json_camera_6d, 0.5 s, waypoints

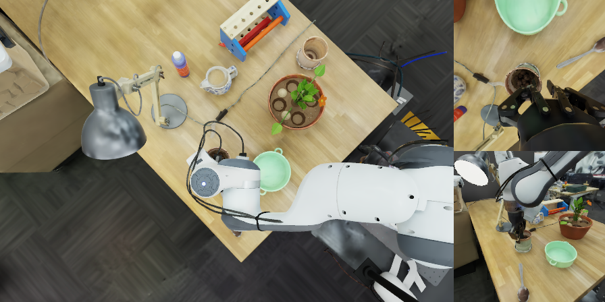R -37 82 949, 4 2 100, -17 99 -2, 35. Camera 1051, 0 -9 -100
{"arm": {"position": [-0.037, 0.082, 0.949], "rotation": [0.985, 0.165, -0.043, -0.166, 0.986, -0.018], "gripper": 0.035}}

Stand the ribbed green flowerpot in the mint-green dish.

{"arm": {"position": [-0.043, 0.082, 0.959], "rotation": [0.986, 0.165, -0.017, -0.165, 0.986, -0.021], "gripper": 0.035}}
